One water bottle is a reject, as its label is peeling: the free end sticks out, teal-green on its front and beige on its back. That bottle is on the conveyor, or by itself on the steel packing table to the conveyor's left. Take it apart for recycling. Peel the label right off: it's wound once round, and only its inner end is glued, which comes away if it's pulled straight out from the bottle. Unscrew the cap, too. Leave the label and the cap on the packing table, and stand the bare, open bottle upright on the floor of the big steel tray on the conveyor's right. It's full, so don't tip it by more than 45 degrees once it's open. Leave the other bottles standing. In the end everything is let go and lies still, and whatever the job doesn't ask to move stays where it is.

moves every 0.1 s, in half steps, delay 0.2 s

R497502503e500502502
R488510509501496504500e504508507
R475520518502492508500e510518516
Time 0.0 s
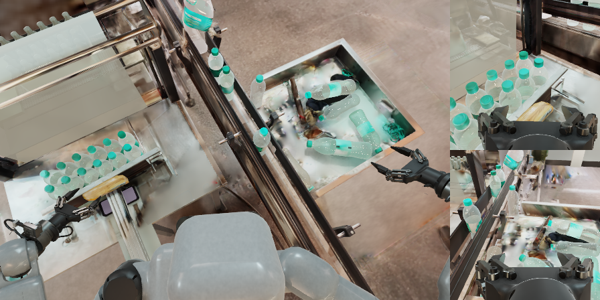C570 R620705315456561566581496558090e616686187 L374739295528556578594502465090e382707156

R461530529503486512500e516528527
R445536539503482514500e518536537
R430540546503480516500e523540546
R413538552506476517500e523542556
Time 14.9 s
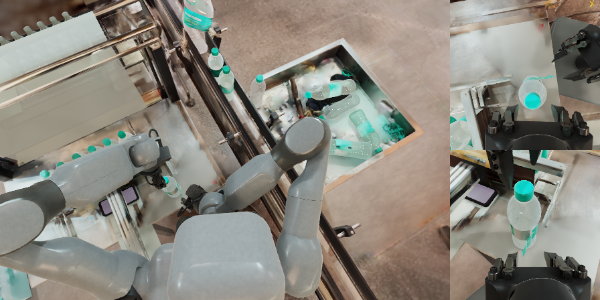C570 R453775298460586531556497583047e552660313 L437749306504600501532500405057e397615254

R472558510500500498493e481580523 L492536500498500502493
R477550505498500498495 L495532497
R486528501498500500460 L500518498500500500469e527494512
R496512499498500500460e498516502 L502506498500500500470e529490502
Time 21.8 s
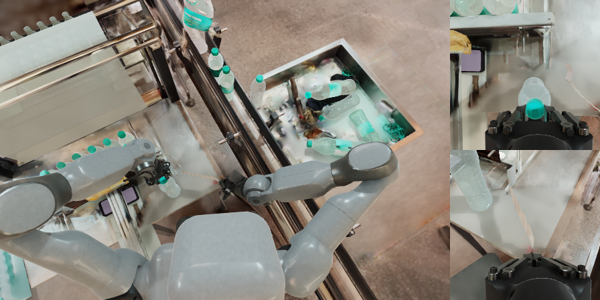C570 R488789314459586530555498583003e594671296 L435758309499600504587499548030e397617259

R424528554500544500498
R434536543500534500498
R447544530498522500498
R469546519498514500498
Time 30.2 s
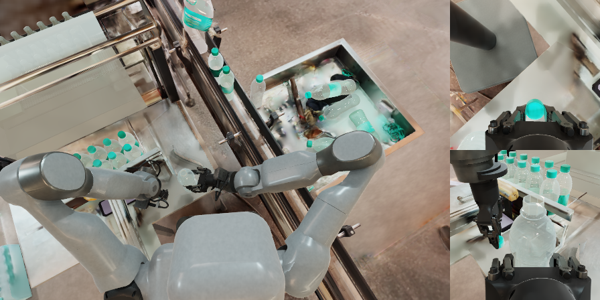C570 R454766310424562518521498598055e587663300 L426788295498600497403499523030e402628278

R514390526505502505490 L500558500500492500490
R513390524506502507490 L498542502
R513390524506502507490 L498534498
R515392523503502505490 L498518500
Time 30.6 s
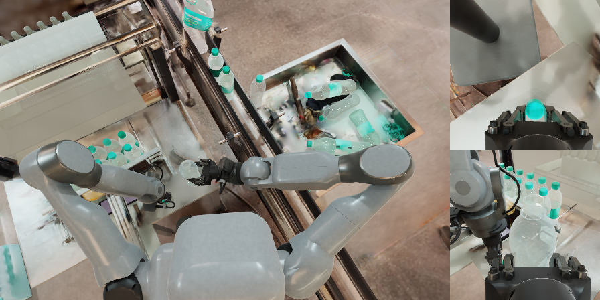C570 R459748314424562518522499597055e597655288 L426803294499600497401500511030e398644289

R513392524505500505490 L498506502
R512404524507500505490e525478447 Le491504496
R509416523505502505490e517482457 Le489504496
R503448514 L498500500500498500519
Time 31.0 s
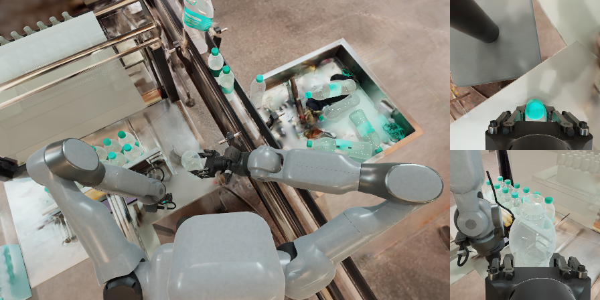C570 R463731317424562519523499597055e604651277 L426806294499600497401499511030e398647291

R496470509505500505490 L498500500500500500519
R494484501 L498500500500500500515
R494486499 L498500500500500500505
R494488499
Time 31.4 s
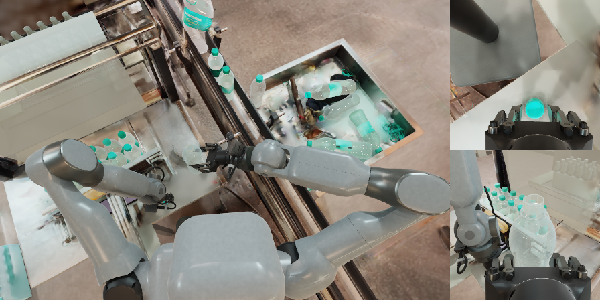C570 R464725319424561520524498597055e606649272 L426806294499600497401499511045e397648291

R494488499
R496490499
R496494499 L498474500
R498496500 L498448500
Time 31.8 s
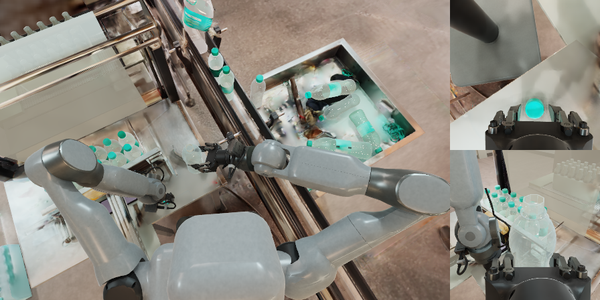C570 R464724319423560520524497597055e606649272 L426806294499600497401500511048e396647290

L500416502500500500506
L502398498500500500506
L502404502502500500506
L502420500e479446423
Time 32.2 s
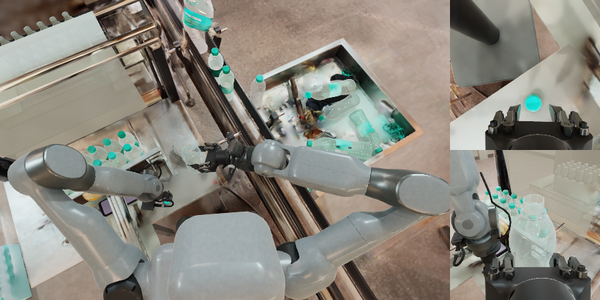C570 R464723319422560520523497597055e606649272 L426794294499600496401499511051e395637283

L500456500e482476455
L504486501
L503500497
hold
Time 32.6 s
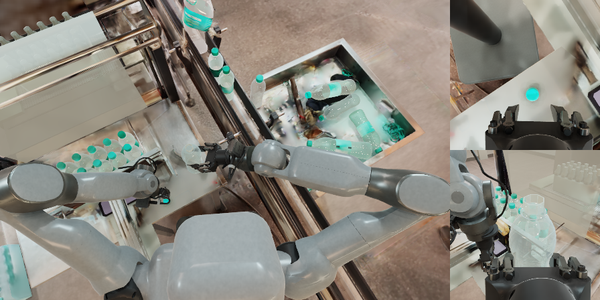C570 R464723319422560520523497597055e606649272 L426781294499600496401499511055e393627270

hold
R498494502500500502490e504506499
R498476509500498508490e516524498
R505454521502496516490e531552493
R522434542503496522490e547580483
R547424563504500526490e557602469
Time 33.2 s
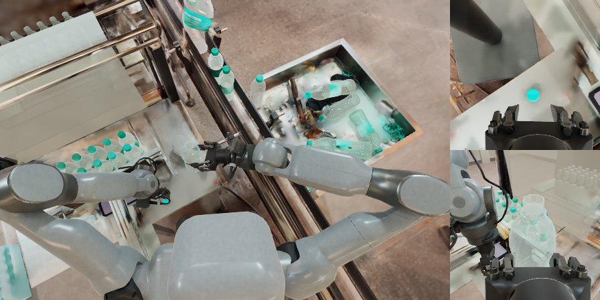C570 R463719320420557519522497598055e608653271 L426781294499600496401499511055e393627270

R584424584504506528490e562614449
R631436598506514525490e561620423
R680458607504524520490e555618398
R726484601503532512490e545608373
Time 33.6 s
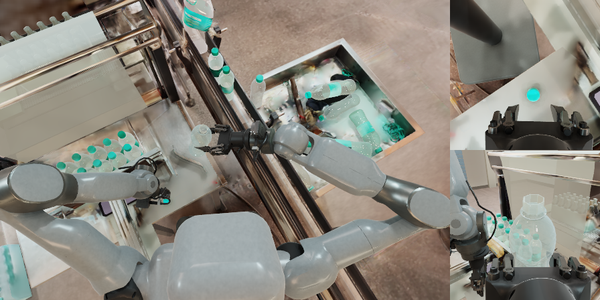C570 R474705331412542520520496598055e619671263 L426781294499600496401499511055e393627270

R765512584499538504490e533590353
R791536554493542497490e518566342
R805552516490546490490e503540338
R798556476485546487490e489516341
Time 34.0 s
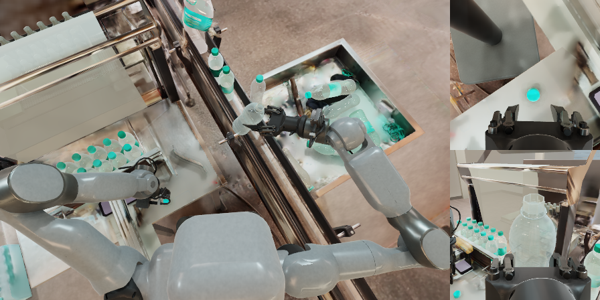C570 R519703349415538538539494592055e627690239 L426781294499600496401499511055e393627270

R776550442482544484490e479496353
R741536422482540484490e474482373
R693520418482534485490e471474398
R640512428485526489490e475474426
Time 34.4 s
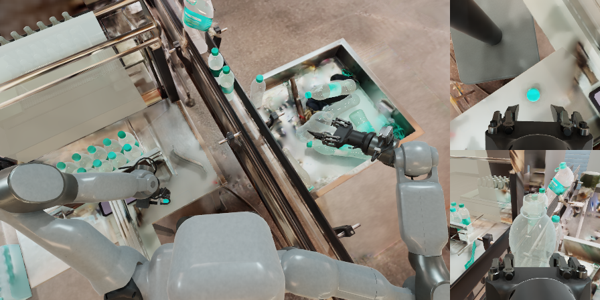C570 R576713342434551556563496578055e625693211 L426781294499600496401499511055e393627270

R578506454490514494490e484482456
R528502479496506499490e492492481
R503502495
R496502499
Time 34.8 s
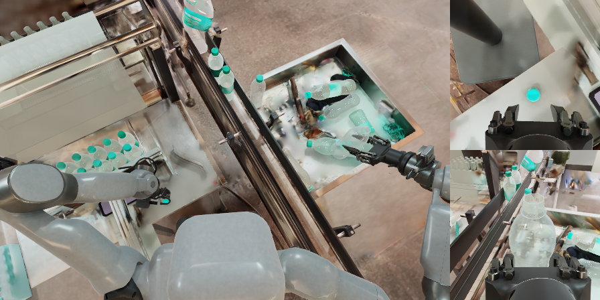C570 R601715331447560561574497568055e621690198 L426781294499600496401499511055e393627270

R494502499
R494502499
R492502500
R496502499
hold
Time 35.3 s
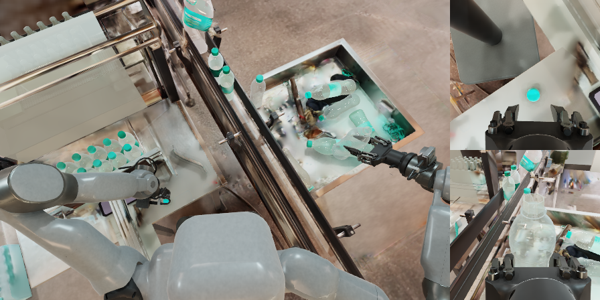C570 R602715330447559561574497567055e621689197 L426781294499600496401499511055e393627270

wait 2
R498528500
R498556500
R500588498
R500604498e495488487
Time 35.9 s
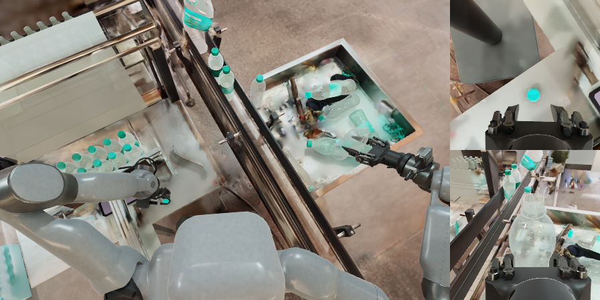C570 R601719330447560560574497567055e621689196 L426781294499600496401499511055e393627270

R499616496e496488493
R501622494
R499614494
R499606496
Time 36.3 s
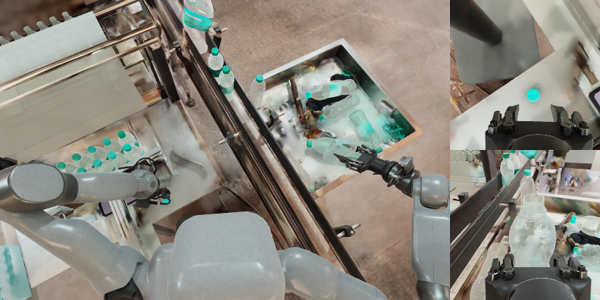C570 R601739331447559561574497567055e620688195 L426781294499600496401499511055e393627270

R498578498
R498556500
R497534503
R497526503
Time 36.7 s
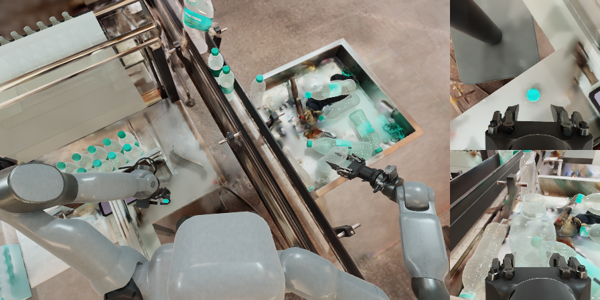C570 R601757330447560560574498567055e621688197 L426781294499600496401499511055e393627270

R498512502
R501504504
R500504502
R500504502
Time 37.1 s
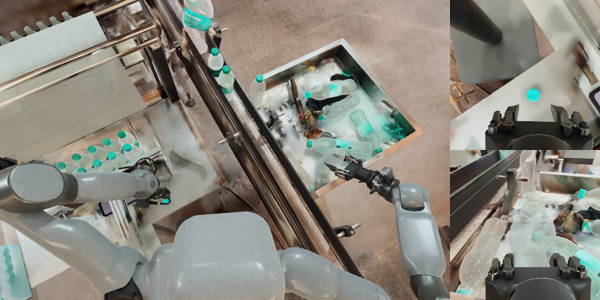C570 R601761330447559560574498567055e621689198 L426781294499600496401499511055e393627270

R500504500
R500504500
R500504500
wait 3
R502504500500500498526
R502504500500500498526
R500500498500500500521
R498498498500500502506
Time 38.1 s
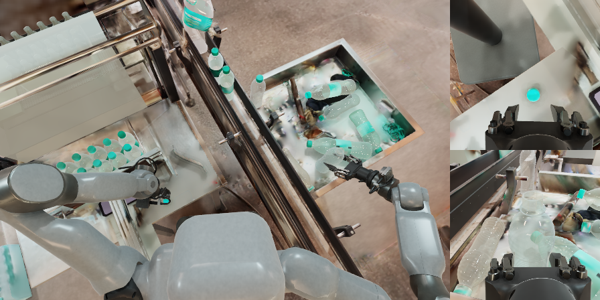C570 R601762330447560561574497567066e621689198 L426781294499600496401499511055e393627270

hold
hold
hold
R510486490500500500510
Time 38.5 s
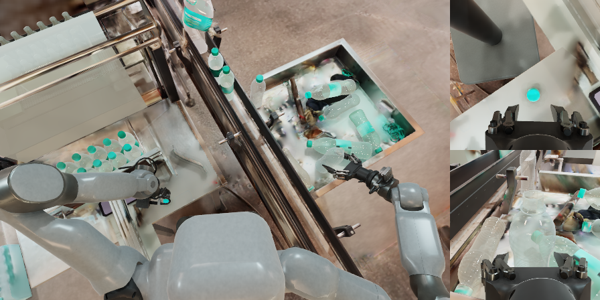C570 R601762330447560560574497567079e621689198 L426781294499600496401499511055e393627270

R518472482500500500510
R533458472500502498507
R539454465
R543448462
R545448461
